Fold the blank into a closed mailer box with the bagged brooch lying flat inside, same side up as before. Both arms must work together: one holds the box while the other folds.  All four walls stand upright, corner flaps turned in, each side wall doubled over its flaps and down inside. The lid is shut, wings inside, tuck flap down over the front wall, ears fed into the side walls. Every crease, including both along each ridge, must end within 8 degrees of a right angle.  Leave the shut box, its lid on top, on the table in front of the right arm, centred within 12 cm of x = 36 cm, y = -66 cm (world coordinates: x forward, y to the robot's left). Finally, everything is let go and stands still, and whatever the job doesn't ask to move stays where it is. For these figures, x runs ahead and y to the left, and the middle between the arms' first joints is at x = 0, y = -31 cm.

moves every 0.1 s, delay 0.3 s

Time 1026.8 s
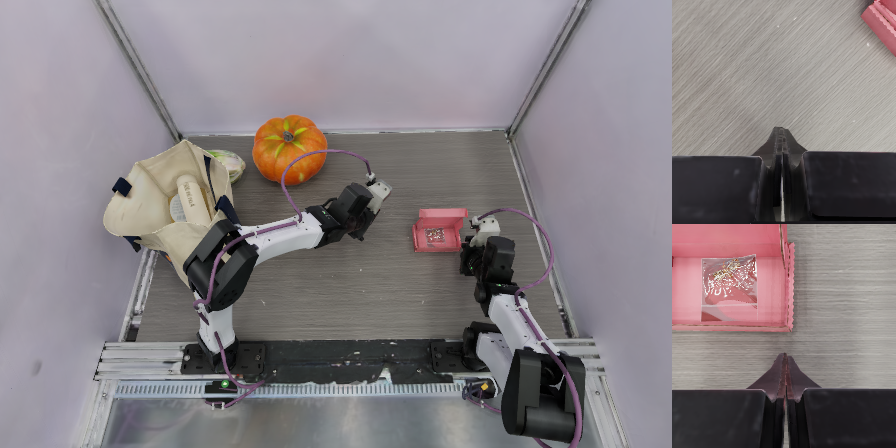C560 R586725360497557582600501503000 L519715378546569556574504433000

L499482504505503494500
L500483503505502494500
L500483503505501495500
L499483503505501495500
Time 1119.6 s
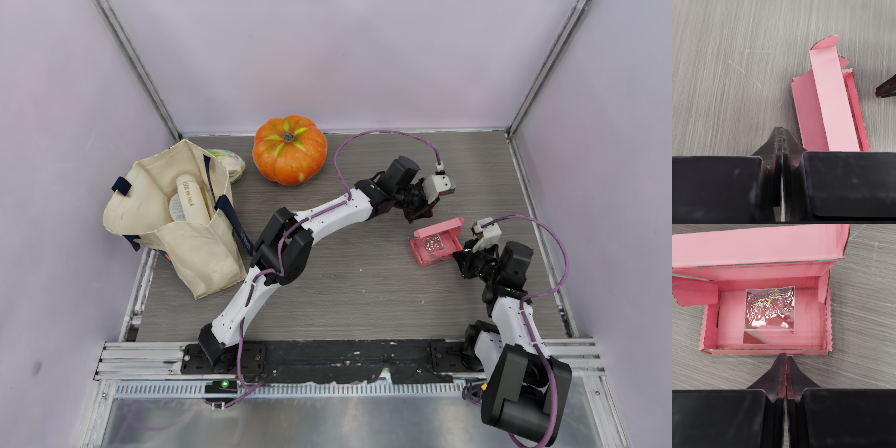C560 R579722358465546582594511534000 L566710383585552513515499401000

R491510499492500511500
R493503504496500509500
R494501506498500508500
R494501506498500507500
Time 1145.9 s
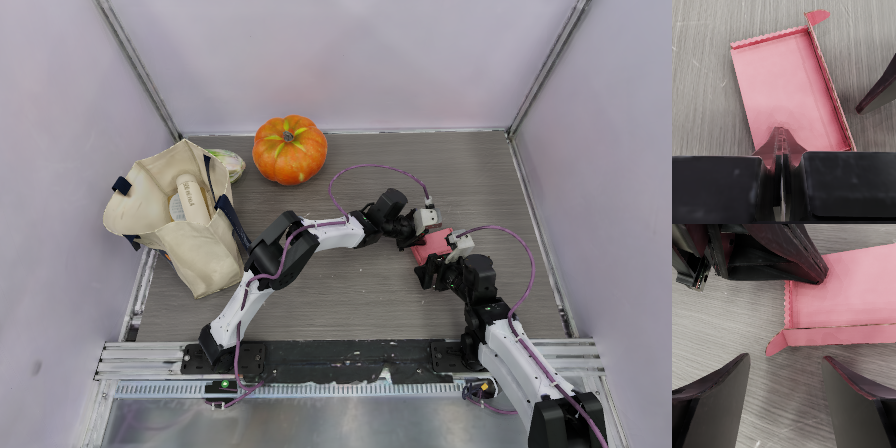C560 R560725351461548579592524530060 L563725369588547504505499400000

R500503504502503501500
R500502502502503501500
R501503501
R501505499
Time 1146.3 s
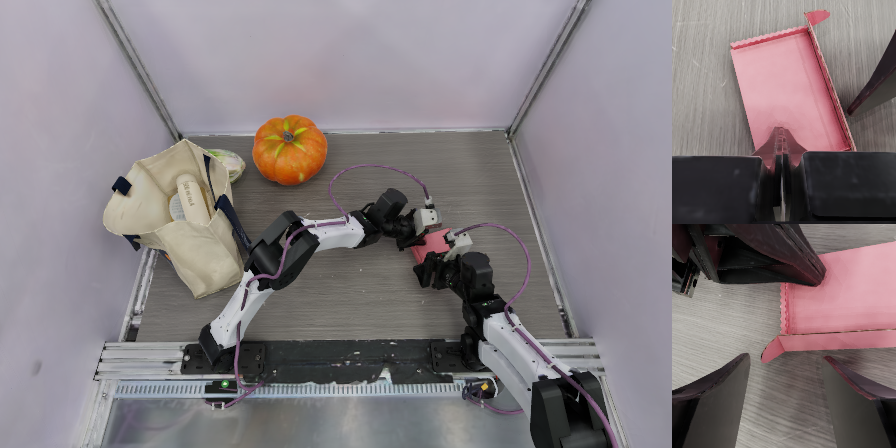C560 R560726353462549579592524529060 L563725369588547504505499400000

R502505499
R501506498
R501506497
R501505498
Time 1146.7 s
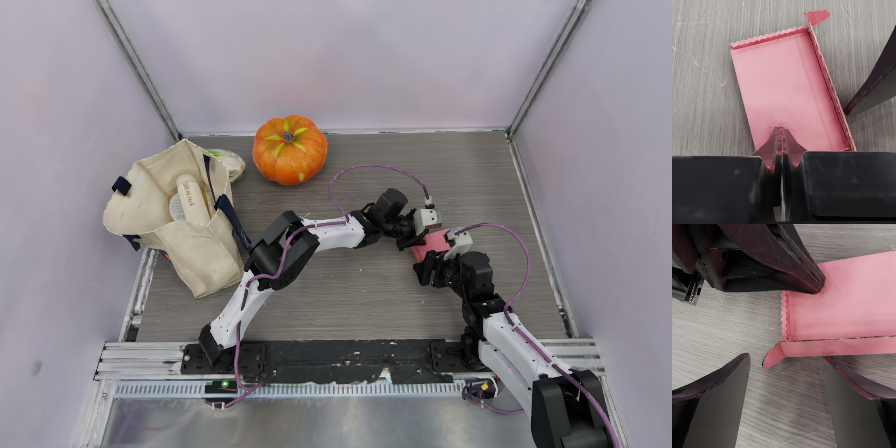C560 R560725354463547580593524529060 L563725369588547504505499400000

R501502499
hold
hold
hold
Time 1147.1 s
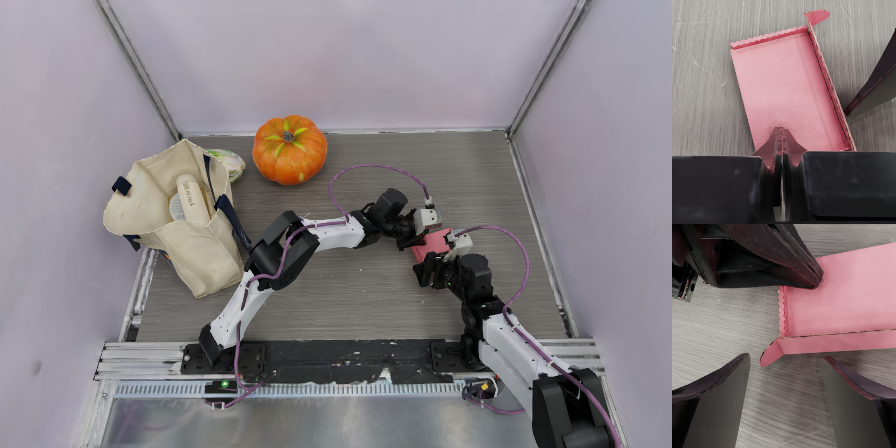C560 R560727353464547580593525527060 L563725369588547504505499400000

R502500500
R503500501500500499500
R504500501
R504500501500499498500
R504499500501498497500
R503499498501497496500
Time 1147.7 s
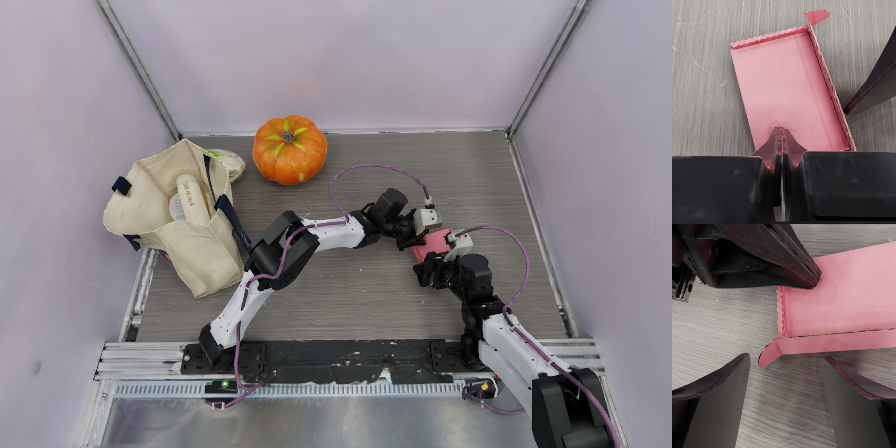C560 R560727353464547580593525527060 L563725369588547504505499400000

R502498497501497496500
R503500496500497495500
R503500496499497495500
R504502496498497495500
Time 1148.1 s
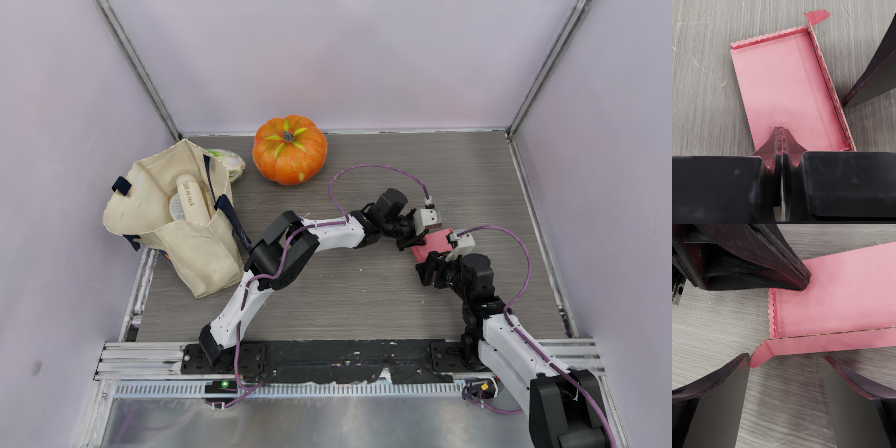C560 R562727354466547581594523526060 L563725369588547504505499400000

R505503496498497495500
R505500497499496495500
R505499498500497495500
R504498499500497495500
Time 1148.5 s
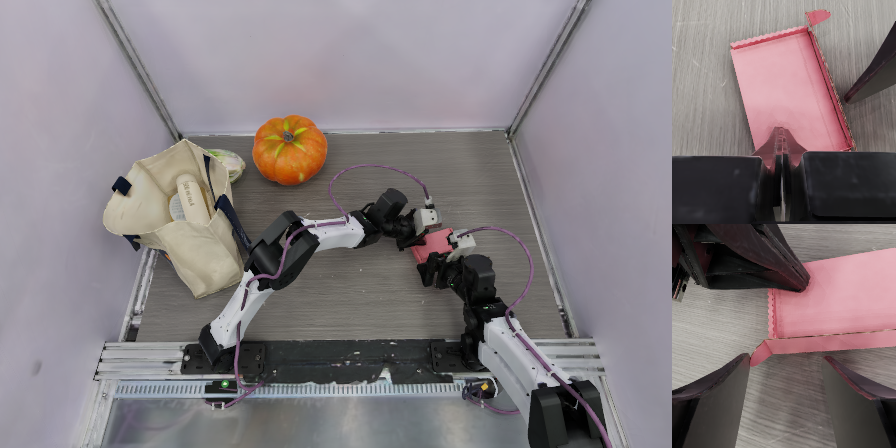C560 R563726353466546582594520528060 L563725369588547504505499400000

R501498499500496496500
R501497500499496496500
R500496500500496496500
R500495501500496497500
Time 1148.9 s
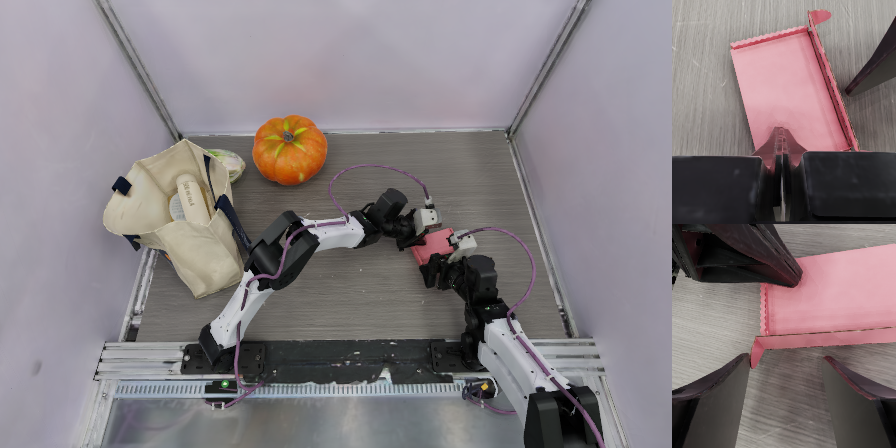C560 R564727353467547582594517528060 L563725369588547504505499400000

R499494501500496498500
R499493502501497498500
R498493502501497499500
R497492502501497499500
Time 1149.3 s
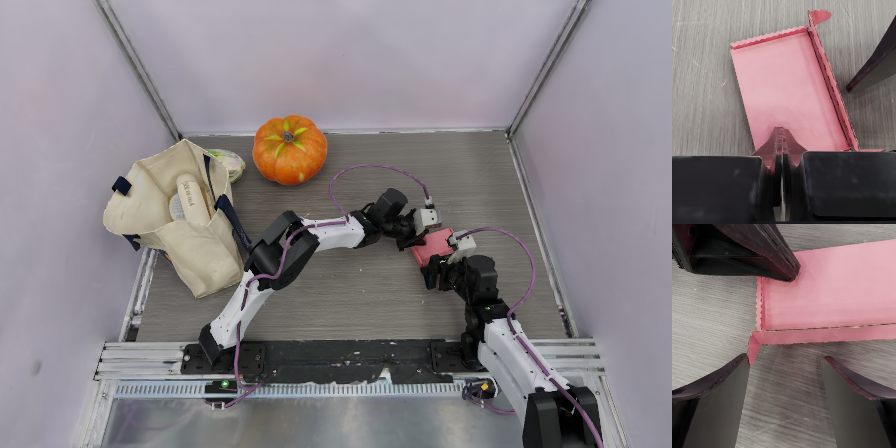C560 R565727353468549581595514529060 L563725369588547504505499400000

R498492502
R498493502
R499496501
hold
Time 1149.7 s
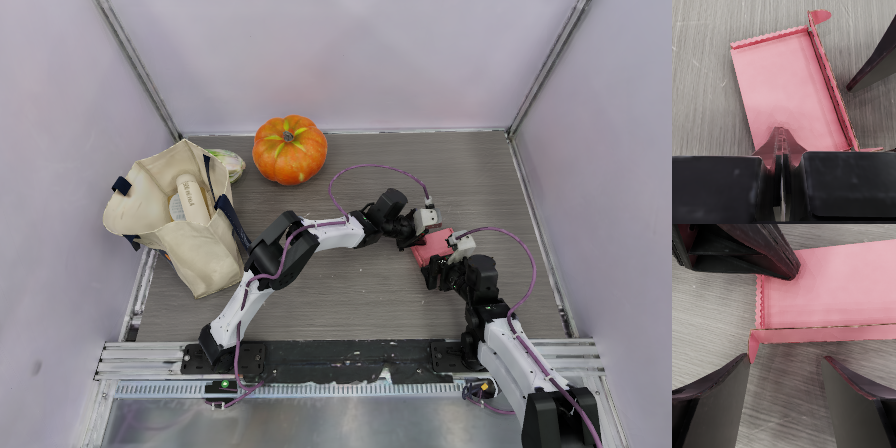C560 R565727353467549581594513531060 L563725369588547504505499400000

hold
hold
hold
hold
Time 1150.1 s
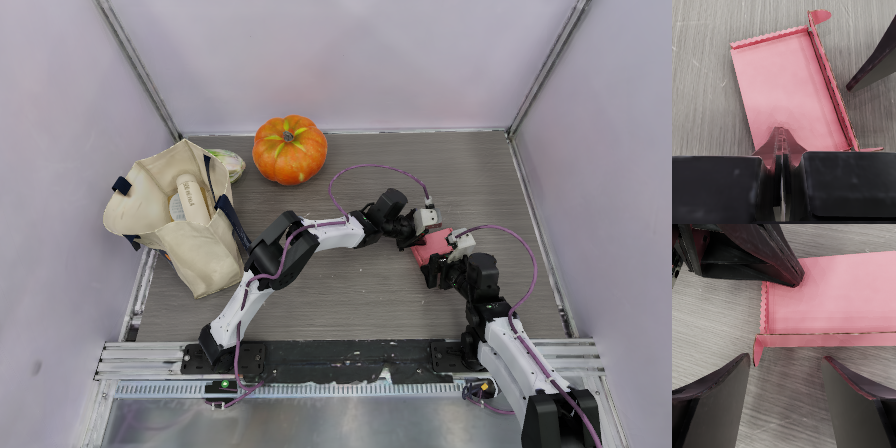C560 R565726353466549580594513532060 L563725369588547504505499400000

hold
hold
R501499501
hold
R501499501
R501499501
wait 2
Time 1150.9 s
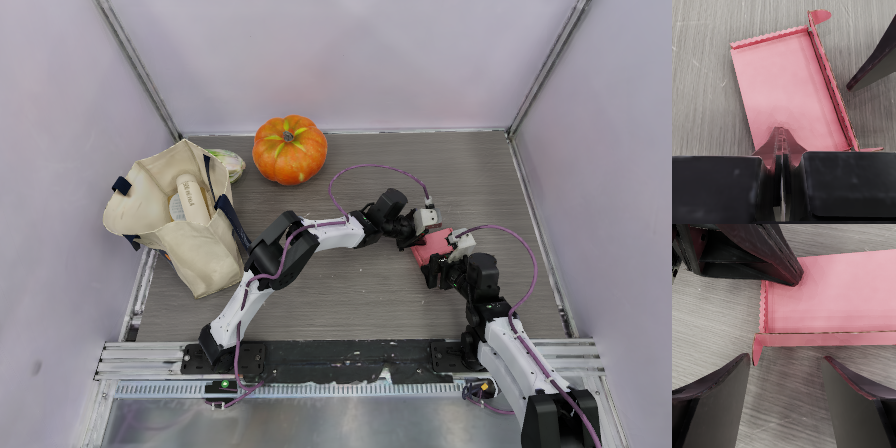C560 R565726353466549580594513532060 L563725369588547504505499400000

R501500501
hold
hold
hold
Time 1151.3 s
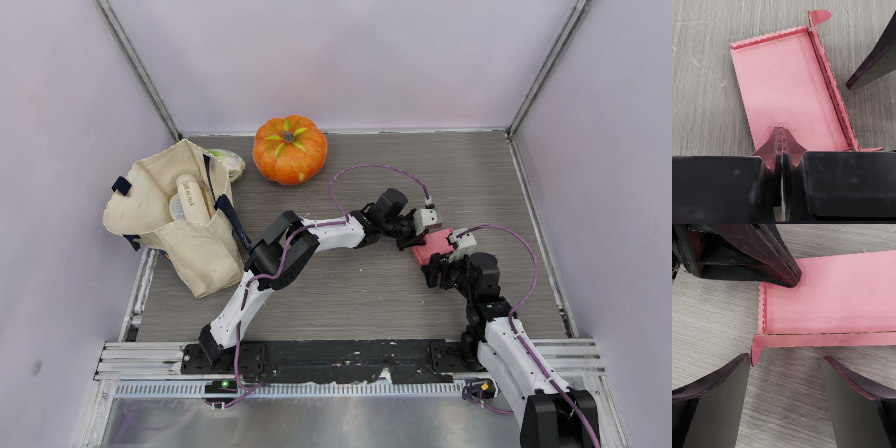C560 R565725353466549581594513532060 L563725369588547504505499400000

hold
hold
hold
hold
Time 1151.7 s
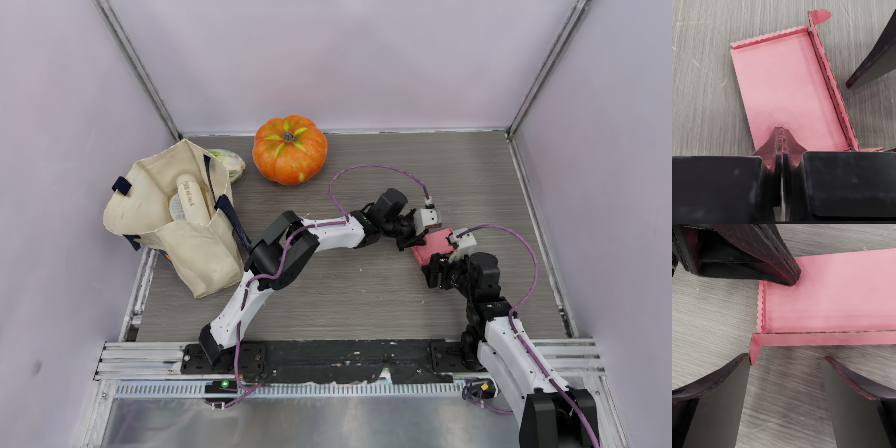C560 R565726353466549580594513532060 L563725369588547504505499400000

hold
hold
hold
hold
R501500500
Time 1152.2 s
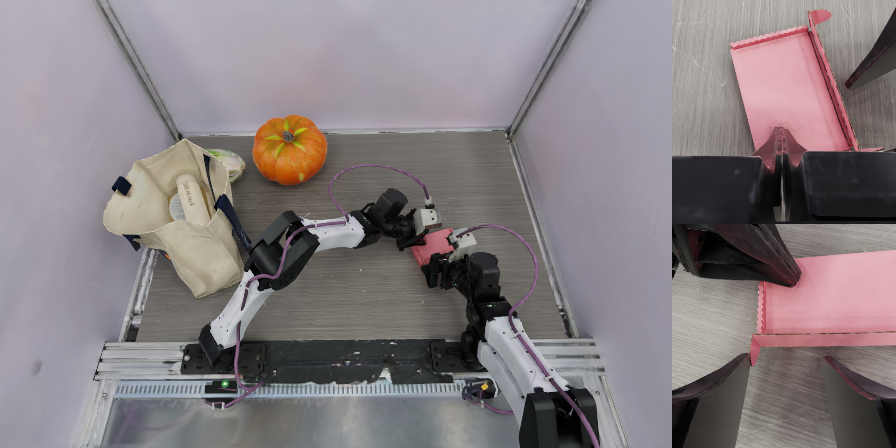C560 R565726353466549580594513532060 L563725369588547504505499400000

hold
hold
hold
R500501500
hold
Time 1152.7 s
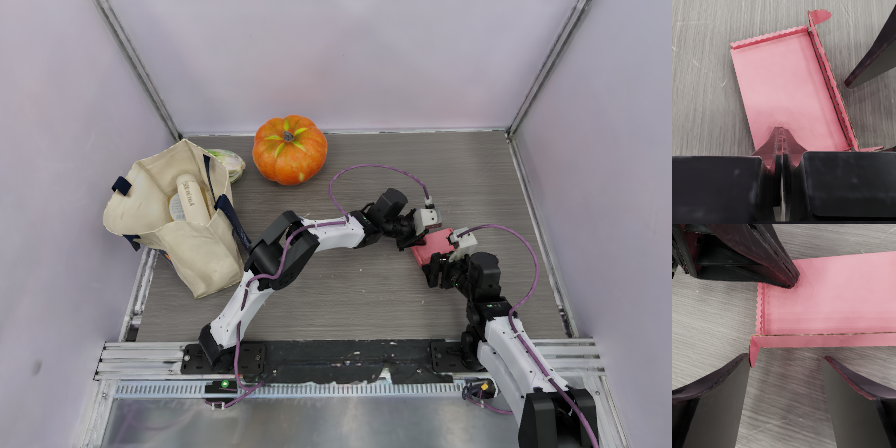C560 R566725353466548581594513532060 L563725369588547504505499400000

hold
hold
hold
hold
R501500500
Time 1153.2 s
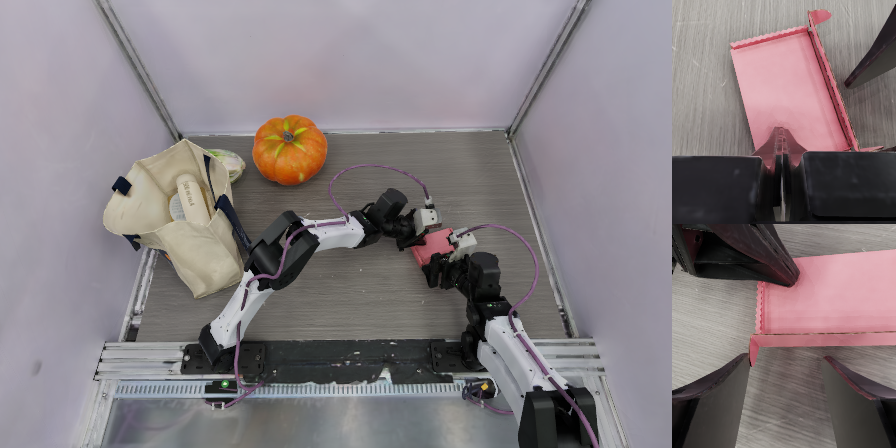C560 R566726353466549580594513532060 L563725369588547504505499400000

hold
R501500500
hold
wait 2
R501500500
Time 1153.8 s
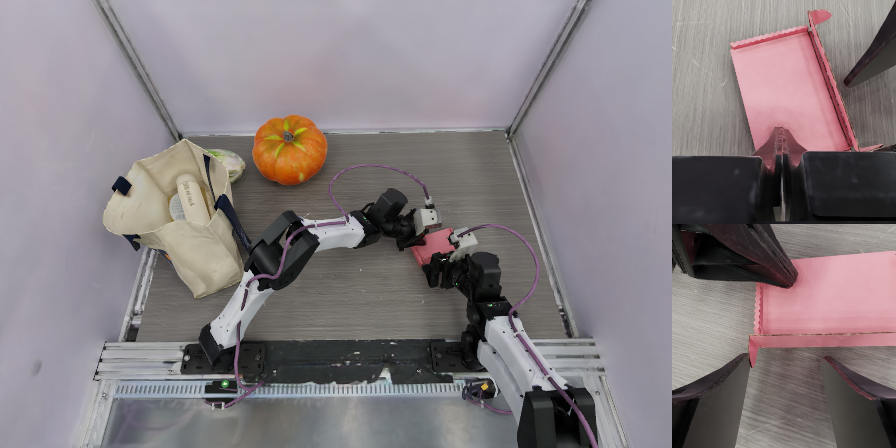C560 R566726353466549580594513532060 L563725369588547504505499400000

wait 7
R499500500
R498500499
R496500498
R496501497
R496501494499501501500
R499502490497502502500
R502505490496503502500
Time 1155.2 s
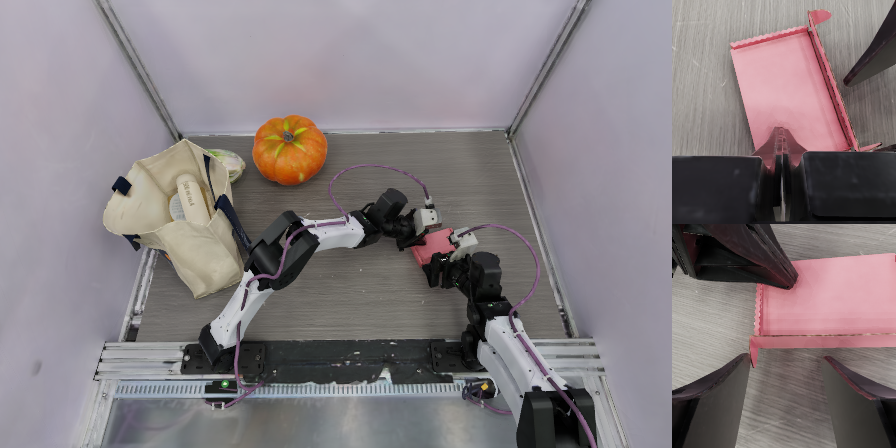C560 R565725354465548581594512533060 L563725369588547504505499400000

R503507488494503501500
R504509487492502500500
R504508485491502500500
R505505486492502500500
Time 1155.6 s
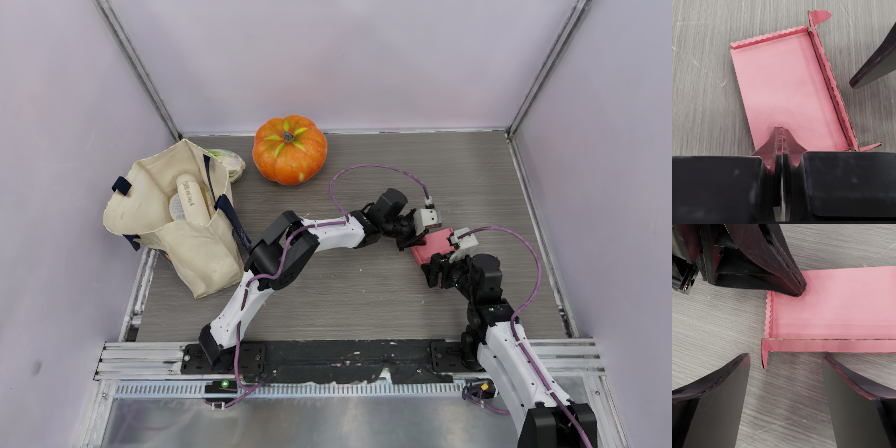C560 R564722353464545582593512534060 L563725369588547504505499400000

R503505488493501500500
R502508489494501500500
R501509491494500500500
R501508493495500500500
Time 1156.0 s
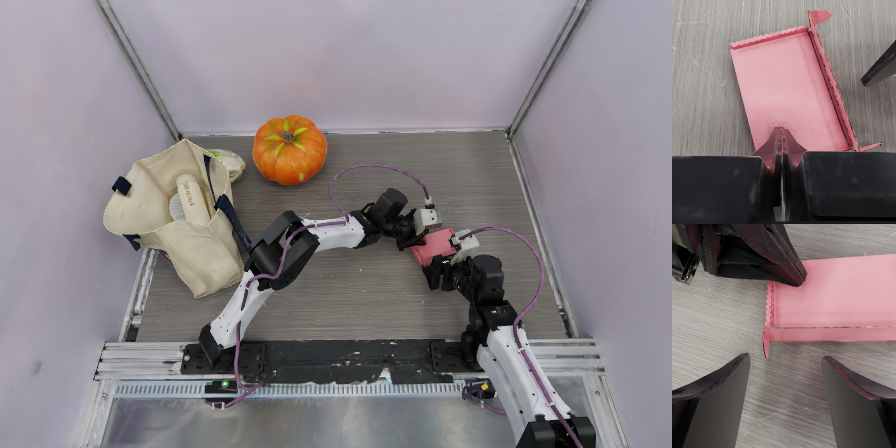C560 R565722351465547581594513533060 L563725369588547504505499400000

R500507495496500500500
R500506496497500500500
R500505497
R501504497
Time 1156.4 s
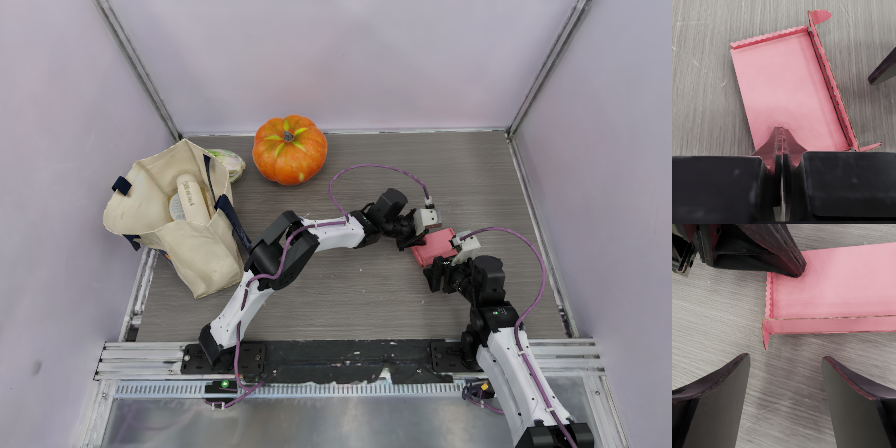C560 R566723349465549580594514532060 L563725369588547504505499400000

R500503498
R500502499
hold
hold
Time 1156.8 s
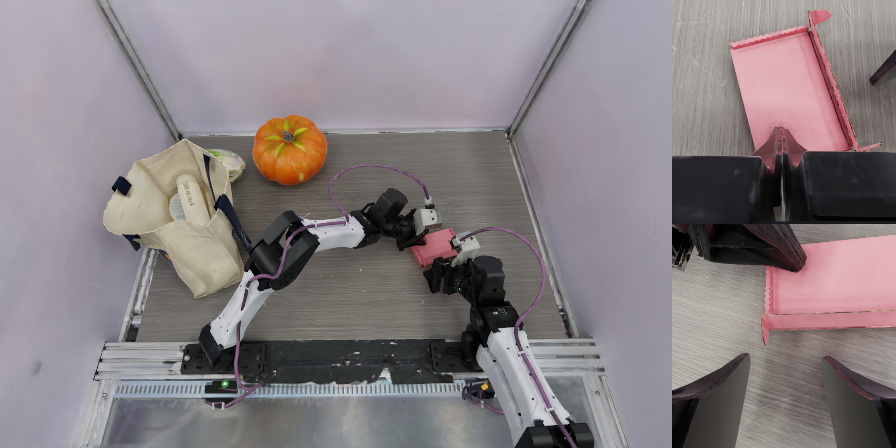C560 R566724348465551579594514532060 L563725369588547504505499400000

R507495502496499499460
R514489505492498499460
R519483507488497499460
R518480507488494499478
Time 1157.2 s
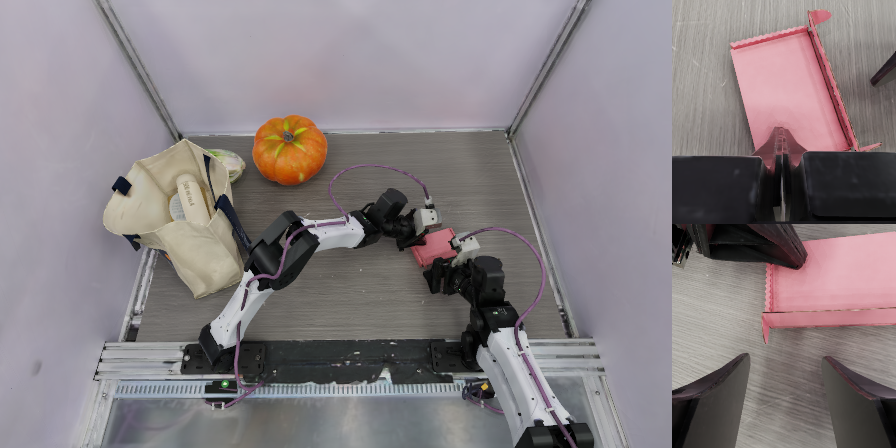C560 R566724348465552578594515532055 L563725369588547504505499400000

R513486510488491499483
R511492514487491499495
R510497519486491499500
R512497522486492499500
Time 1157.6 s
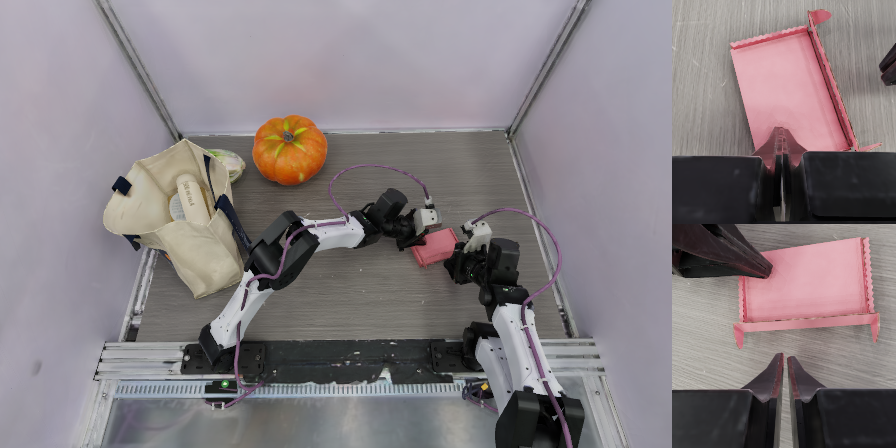C560 R573719352468561573595517527002 L563725369588547504505499400000

R506497522491494499500
R500497520494495499500
R493500518496496499500
R492502517495496499500
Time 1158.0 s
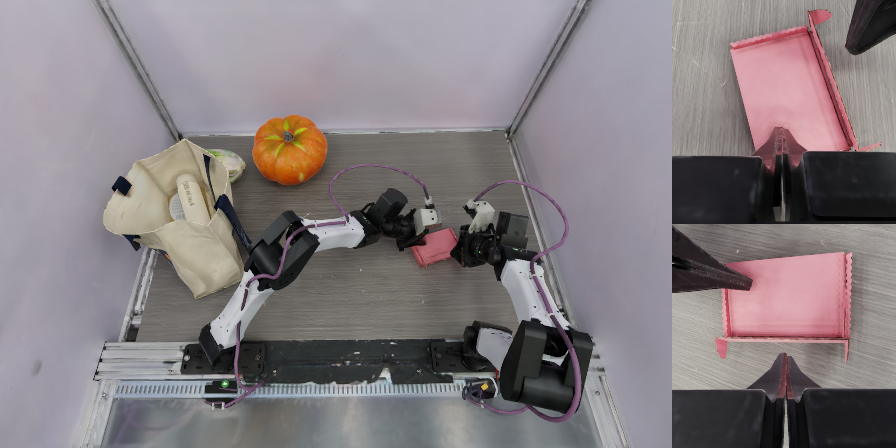C560 R578718359464572560593521530000 L563725369588547504505499400000

R494502514496498498500
R497504510
R498506506
R498508505
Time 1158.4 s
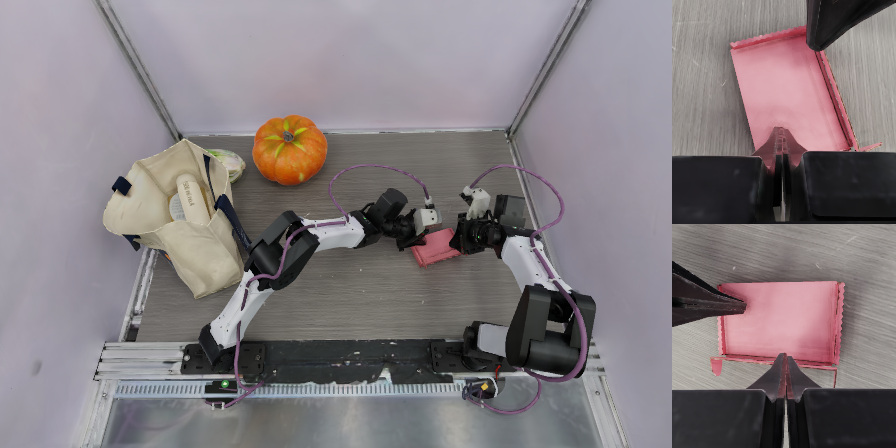C560 R577718367462575554591523533000 L563725369588547504505499400000

R499509505
R500510503
R500511501
R499513499
